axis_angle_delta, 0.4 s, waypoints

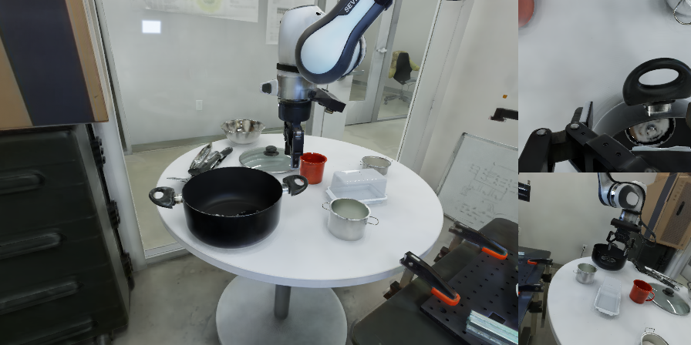R 531 116 151, -2 -3 -100, -86 50 0, 82. Camera 39 552 446, 74 -50 -45, -56 -83 2

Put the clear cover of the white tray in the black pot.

position: -5.0 -16.0 -1.0; rotation: 0.13 -0.12 0.98 10.6; gripper: 8.2
